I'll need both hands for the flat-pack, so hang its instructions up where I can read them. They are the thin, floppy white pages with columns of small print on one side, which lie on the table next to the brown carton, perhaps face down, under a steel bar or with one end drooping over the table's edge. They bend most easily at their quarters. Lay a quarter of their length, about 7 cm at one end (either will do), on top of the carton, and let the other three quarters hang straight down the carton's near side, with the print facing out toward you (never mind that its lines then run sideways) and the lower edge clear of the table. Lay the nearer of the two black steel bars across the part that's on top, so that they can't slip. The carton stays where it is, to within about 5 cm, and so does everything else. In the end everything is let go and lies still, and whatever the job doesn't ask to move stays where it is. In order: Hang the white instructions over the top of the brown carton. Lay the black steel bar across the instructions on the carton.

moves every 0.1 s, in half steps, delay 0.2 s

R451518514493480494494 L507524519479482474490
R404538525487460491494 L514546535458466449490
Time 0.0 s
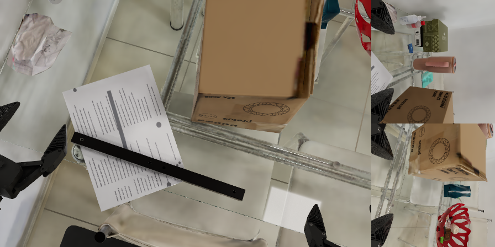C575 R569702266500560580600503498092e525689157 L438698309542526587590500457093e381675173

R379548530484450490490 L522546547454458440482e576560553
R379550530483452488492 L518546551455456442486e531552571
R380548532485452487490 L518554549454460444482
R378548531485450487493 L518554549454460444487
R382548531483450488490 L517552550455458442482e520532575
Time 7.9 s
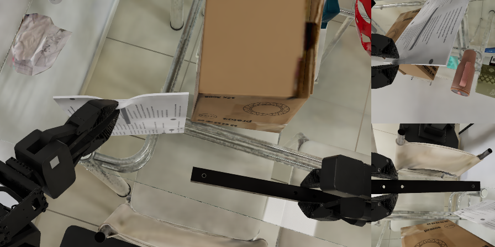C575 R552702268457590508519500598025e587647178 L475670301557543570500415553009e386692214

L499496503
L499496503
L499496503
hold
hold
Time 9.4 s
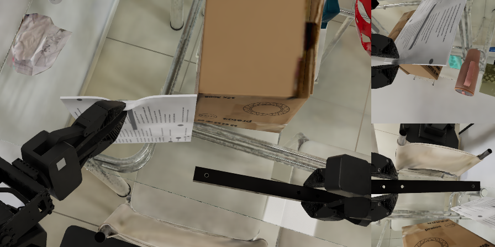C575 R552701268457590508519500598025e587646178 L477669300558543569500415553009e389693214

hold
hold
hold
hold
hold
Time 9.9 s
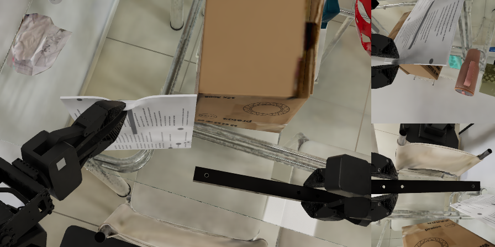C575 R552701268457590508519500598025e587646178 L477669300558543569500415553009e389693214

hold
hold
hold
hold
hold
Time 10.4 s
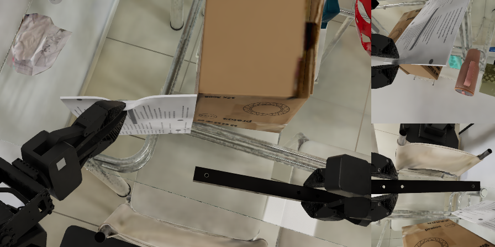C575 R552701268457590508519500598025e587646178 L477669300558543569500415553009e389693214

hold
hold
hold
hold
hold
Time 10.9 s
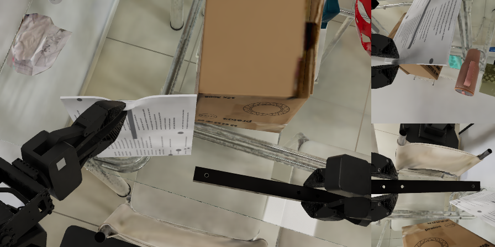C575 R552701268457590508519500598025e587646178 L477669300558543569500415553009e390693215

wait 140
R500488504500498500490 L538494506489504501492
R500476509500496500490 L577488514480508500492
R498470514502496499490 L607476521488506497492
R498470514503496501490e507484514 L613482520495504498492e605492577
R499468512503494501490e508478516 L620492510493506499492e590482575
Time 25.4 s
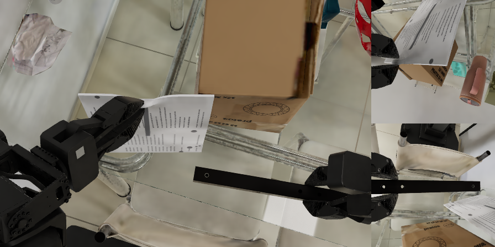C575 R552698268457590507517501598025e588646180 L486668302559549564502420560009e402694223

R503468512 L616492512494504501492
R499468512500496500490 L611494514489502501492
R497468512500494500490 L604496515487502501492e556440628
R498470514e506480522 L594494522484502503492e547418642
R497470517502496499490e507476519 L584494529480502505492
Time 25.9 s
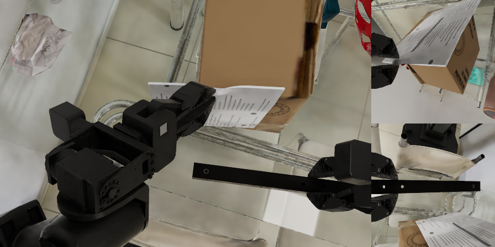C575 R552690271456590506513500599025e589643184 L514667305561554557502427568009e425688242

R492470526502494499490 L557496546469500504492
R483472534 L533500555457498503492
R468476550500496500490 L511510566451496503492e512418572
R461478563500496500490e489496576 L503518567448496502492
R448480577503494501490e484488587 L496530566450494501492
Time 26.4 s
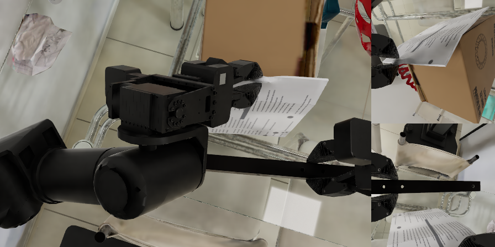C575 R550683277457590504509500600025e588642192 L530670312561571534506452588009e435667268

R449482584 L494538558451494503492
R451486585 L494544545457496503492
R459490581500496500490 L496546537461496503492
R477498579e470474572 L496544524472496502492
R487502577e474468563 L492534521486496502492
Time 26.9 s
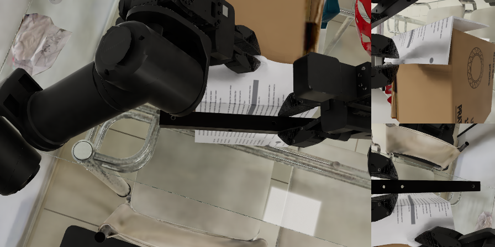C575 R538680296456590503506499600025e582642213 L531679324559581501506494600009e436653278

R503508567 L495520509494498501492
R499510560 L495508504
R502518541 Le494490507
R500520524e494482516 Le493490508
R501512511e503482505 L495502504
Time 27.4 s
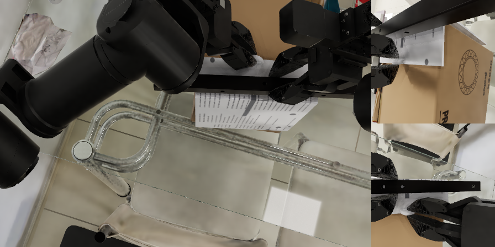C575 R536682312456590503505500600025e575638227 L531685326559581493505505600009e437650280

R504502503 L497502504
hold
hold
hold
hold
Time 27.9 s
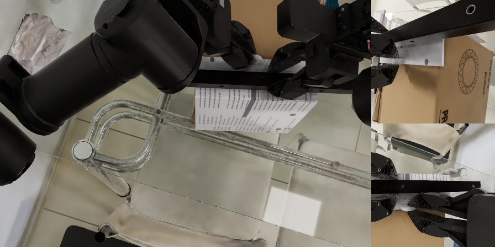C575 R536684315456590503505500600025e574636229 L531685326559581494504505600009e436649280

hold
hold
hold
hold
hold
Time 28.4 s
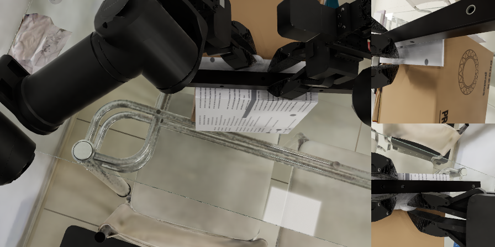C575 R536684315456590503505500600025e574636229 L531685326559581494504505600009e436649281

hold
R500500500500500500518
R500500500500500500518
R500500500500500500515
R500502500500500500506
hold
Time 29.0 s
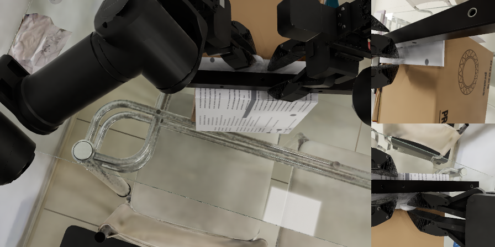C575 R536684315456590503505499600037e574636229 L531685326559581494504505600009e436649281

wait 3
R502496499 L500500504500500500514
R506490499 L501500511500500500512
R524456495 L490478511501500502509
R539424495 L480454509503500501500
R554420488511502499514e536448468 L473436504513502499518
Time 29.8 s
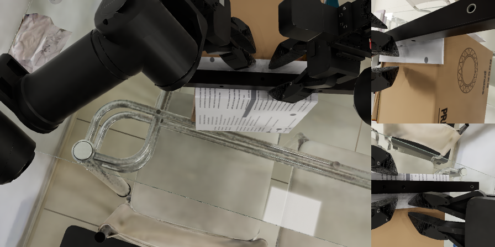C575 R537682314456590502505500600041e575635228 L530684327558581493504505600018e435648281

R557432475517500499514e548456442 L469434495521502497518
R566446462516500497523 L466434485525502497530
R557450462519500498516 L467434482526502499522
R557450462520502500523 L466438480526504499531
R559450461520500500517 L466434483526504499522
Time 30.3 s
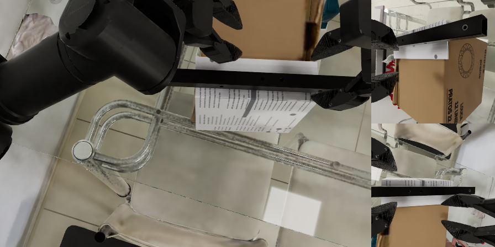C575 R551665309457589512505489599059e583627218 L522669328559581506503491600043e427646285

R535470477511500499511 L479460488515502499514
R510492493502502499505e506488484 L497486493504502500505
R496502500e501490497 L502502495
L502500495
L502500495
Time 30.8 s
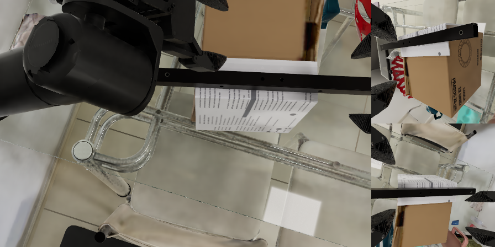C575 R559658303457588521505479598079e588624207 L517659326559579516504477597069e421644287

L502500495
hold
hold
hold
hold
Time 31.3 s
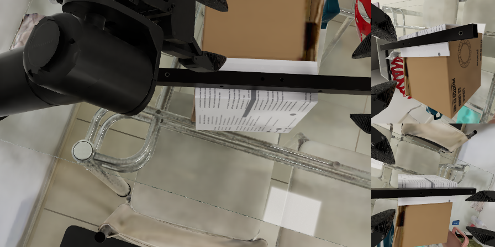C575 R559658303457588521505479598079e588624207 L517660326559579516504477597069e421644287

hold
hold
hold
hold
hold
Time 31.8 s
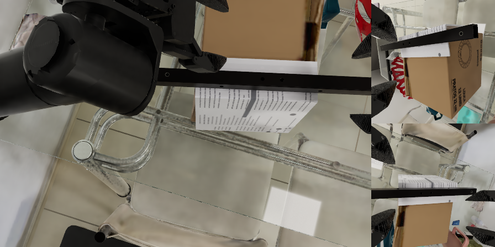C575 R560658303457588521505479598079e588624207 L517660325559579516504477597069e421644287

hold
hold
hold
hold
hold
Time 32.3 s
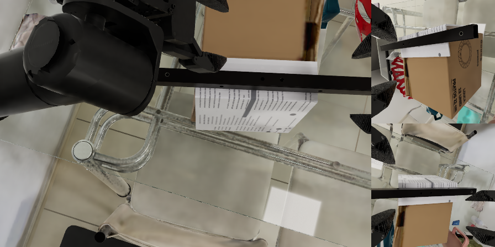C575 R560658303457588521505479598079e588623207 L517659325559579516504477597069e421644287

done
